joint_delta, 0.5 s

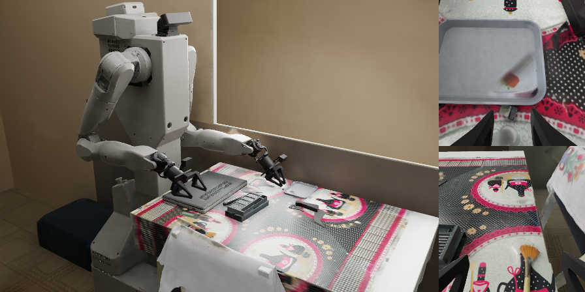R joints 32 -4 -3 126 -5 -25 -1, 439 -259 147, 93 -2 -37, -2 -100 1, 89. L joints -7 5 -3 -101 7 46 -4, 574 223 34, 74 -2 -68, -1 -100 1, 35. Camera 1354 -1455 888, -53 78 -34, 83 56 0

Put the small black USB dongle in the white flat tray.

R500500500500500500500499 L501503499501497496501501
